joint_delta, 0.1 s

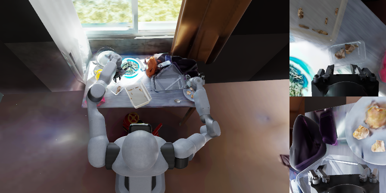R joints -13 42 -4 72 144 3 61, 695 -430 117, 58 -1 -81, -81 -8 -58, 82. L joints -34 -77 89 -31 -14 -30 76, 697 202 127, 4 8 -100, -68 73 3, 43. Camera -119 0 1317, 48 -3 -88, -2 -100 2

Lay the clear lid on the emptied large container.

R459509503537468536414508 L500500500500500500500499
